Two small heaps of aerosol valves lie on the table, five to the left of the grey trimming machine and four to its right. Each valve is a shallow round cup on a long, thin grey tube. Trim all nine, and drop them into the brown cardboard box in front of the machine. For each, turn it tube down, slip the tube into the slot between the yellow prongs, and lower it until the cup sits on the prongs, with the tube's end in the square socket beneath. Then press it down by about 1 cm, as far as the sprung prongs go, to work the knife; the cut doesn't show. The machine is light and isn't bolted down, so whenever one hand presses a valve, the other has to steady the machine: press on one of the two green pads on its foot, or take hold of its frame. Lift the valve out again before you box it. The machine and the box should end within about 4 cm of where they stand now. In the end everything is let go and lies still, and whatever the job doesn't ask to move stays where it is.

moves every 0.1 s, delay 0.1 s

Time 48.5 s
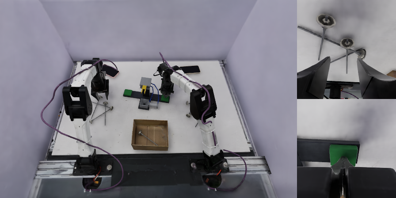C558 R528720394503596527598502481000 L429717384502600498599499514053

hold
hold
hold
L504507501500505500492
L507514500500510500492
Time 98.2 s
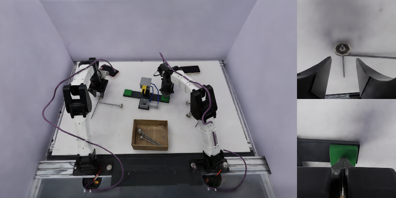C558 R528720394503596527598503481000 L420724394504600503597497478049

R500511500 L498514504
R500511500 L498513503
R500511500 L499514503
R500511500 L499513502
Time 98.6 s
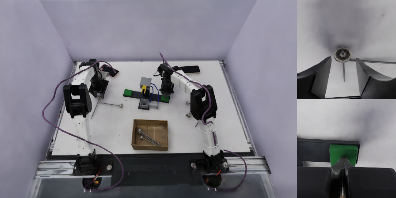C558 R528720394503596527598503481000 L420727395504600505597497478049

R500511500 L499510501
R500511500 L498508501
R500511500 L498508500
R500511500 L499507500
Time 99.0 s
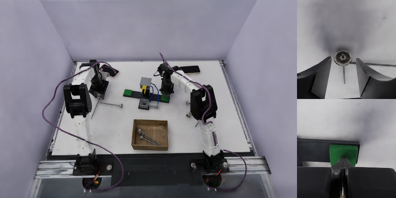C558 R528720394503596527598503481000 L420727395504600505597497478049

R500511500 L499507500
R500511500 L499505500
R500511500 L498503501
R500511500 L499501501
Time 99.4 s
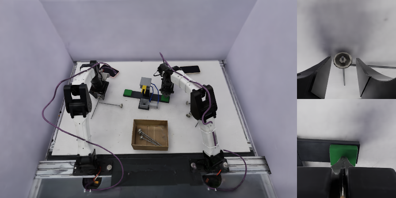C558 R528720394503596527598503481000 L420729395504600506597497477049

R500511500
R500511500
R500511500
R500511500 L499500499500500500460
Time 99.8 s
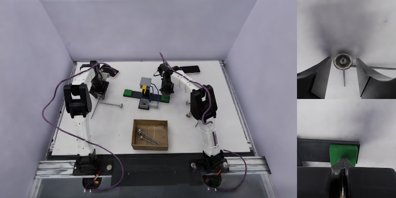C558 R528720394503596527598503481000 L420729395504600506597497477049

R500511500 L500500499500500500460
R500511500 L500500499500500500463
R500511500 L500500500500500500470
R500511500 L500500500500500500470
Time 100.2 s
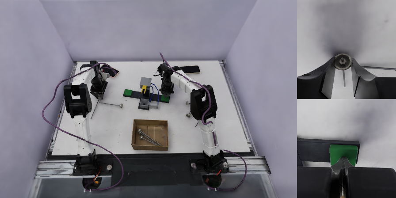C558 R528720394503596527598503481000 L420729395504600506597498477031

R500511500 L500500500500500500470
R500511500 L499486501
R500511500 L498472502501500499490
R500511500 L501450501507501497490
R500511500 L505431501513501495490
R500511500 L514419494519501493490
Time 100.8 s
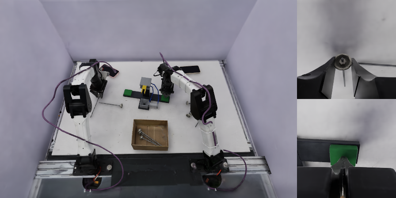C558 R528720394503596527598503481000 L420724396504600509597498476031

R500511500 L514431493516501494490
R500511500 L520432490518501493490
R500511500 L530441488519502491490
R500511500 L540446481520502489490
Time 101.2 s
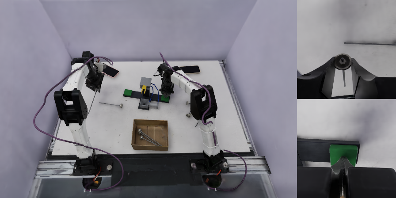C558 R528720394503596527598503481000 L422705394507597524597499475031

R500511500 L552443479525502488490
R500511500 L557438484531502487490
R500511500 L554445489531501487490
R500511500 L549454493529500487490
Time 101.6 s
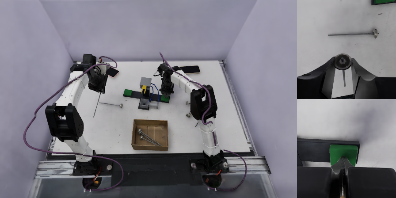C558 R528720394503596527598503481000 L435692384514590541596498471031

R500511500 L541464499524499488490
R500511500 L540470499523499488490
R500511500 L541470498524499489490
R500511500 L536470499523498490490
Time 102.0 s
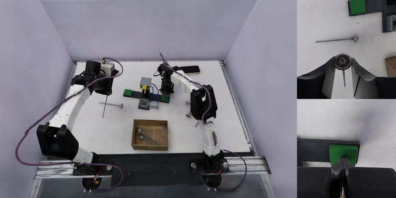C558 R528720394503596527598503481000 L448685379522579557595497468031

R500511500 L537466498526498489490
R500511500 L538463500528497488490
R500511500 L532469501524497489490
R500511500 L535468500525498488490
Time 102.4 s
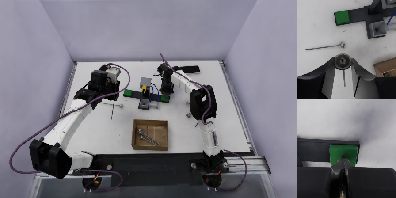C558 R528720394503596527598503481000 L459681373529566569593497464031

R500511500 L536466501527497487490
R500511500 L530471502524497489490
R500511500 L535469499526497488490
R500511500 L536465502528496486490
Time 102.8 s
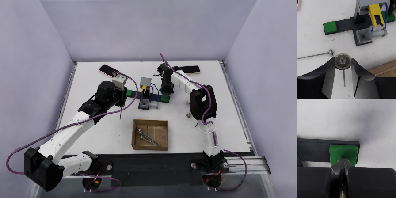C558 R528720394503596527598503481000 L470679369534552579592499461031

R500511500 L528469504524495487490
R500511500 L530469502524497486490
R500511500 L525466506524495485490
R500511500 L525468504524496485490
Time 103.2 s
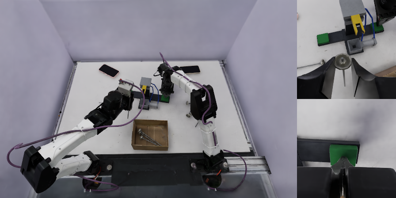C558 R528720394503596527598503481000 L479678367537536586591502459031

R500511500 L522469503520497487490
R500511500 L517469507518497487490
R500511500 L515473508517497488490
R500511500 L515481507515498490490
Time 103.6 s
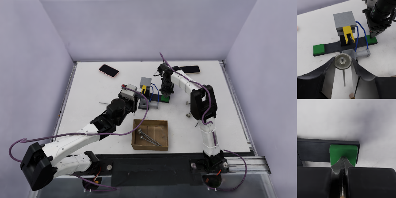C558 R528720394503596527598503481000 L485676367539520590592501460031

R500511500 L515485505513499492490
R500511500 L514483505512499492490
R500511500 L513480505512499491490
R500511500 L513481504512499492490
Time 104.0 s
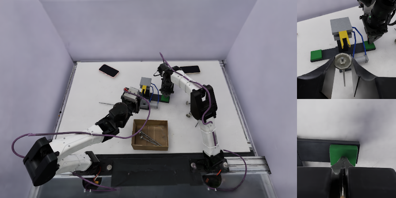C558 R528720394503596527598503481000 L489676368539510591592502460031

R500511500 L512483504511499492490
R500511500 L509484503509499493490
R500511500 L506483503507499494490
R500511500 L504483502505499494490
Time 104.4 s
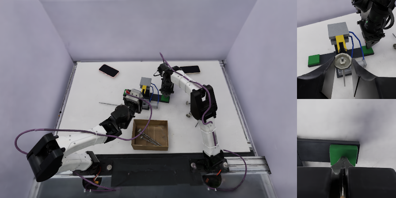C558 R528720394503596527598503481000 L491676368539505592592502461031

R500511500 L504484502504500495490
R500511500 L504486502504500495490
R500511500 L505486501504500495490
R500511500 L504487501503500496490
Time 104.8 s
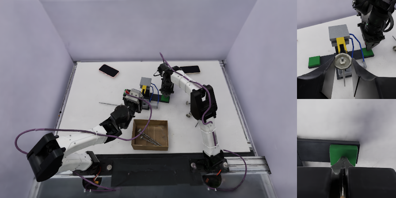C558 R528720394503596527598503481000 L491675369539503592592502461031

R500511500 L503491501502500497490
R500511500 L502494501
R500511500 L502495502
R500511500 L501496501
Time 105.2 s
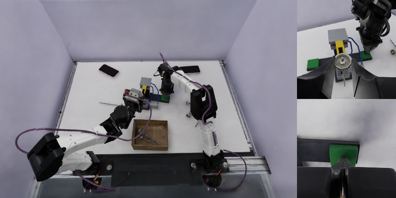C558 R528720394503596527598503481000 L492673369539500592592500461031

R500511500 L501496501
R500511500 L501496501
R500511500 L501497500
R500511500
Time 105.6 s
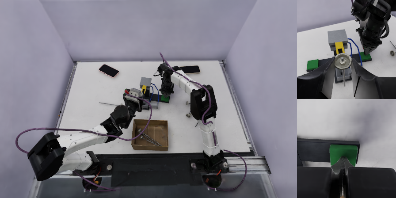C558 R528720394503596527598503481000 L492672369539499592592500461031

R500511500
R500511500
R500511500
R500511500 L501502506
R500511500 L503503511499498501490
R500511500 L505504520499497501490
R500511500 L505505527499496500490
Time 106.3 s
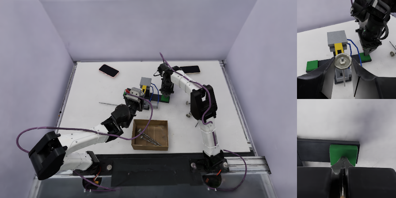C558 R528720394503596527598503481000 L493672370539500592592500461031

R500511500 L502504528500495499490
R500511500 L500502526501495498490
R500511500 L501499521501496498490
R500511500 L501498520501497498490
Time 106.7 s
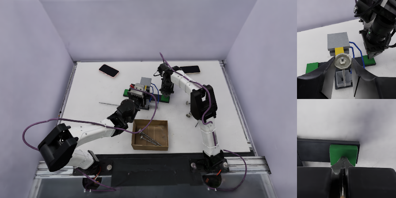C558 R528720394503596527598503481000 L495675378534502594594501466031

R500511500 L500500519501497498490
R500511500 L499505519501497498490
R500511500 L498514514501497498490
R500511500 L498520511501498498490
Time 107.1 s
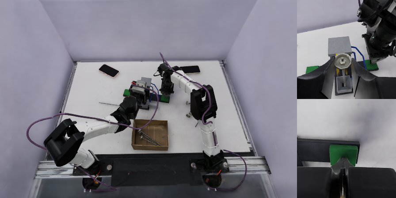C558 R528720394503596527598503481000 L496677383531502595595501469031

R500511500 L497524507501499498490
R500511500 L496528504500500499490
R500511500 L496531501499500501490
R500511500 L495529499497500502490
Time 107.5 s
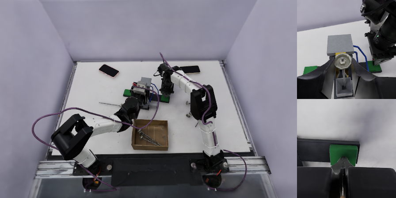C558 R528720394503596527598503481000 L496681385529500596596500471031

R500511500 L495530498496501503490
R500511500 L495529496495501504490
R500511500 L496525496496501503490
R500511500 L495528496495501504490
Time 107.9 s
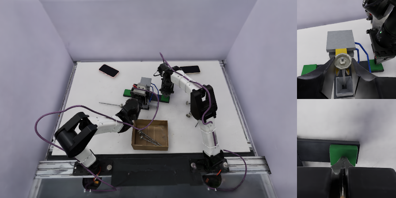C558 R528720394503596527598503481000 L496684385529500596596500471031

R500511500 L495531496494501505490
R500511500 L495534496493501506490
R500511500 L495535496493501507490
R500511500 L495535495493502507490
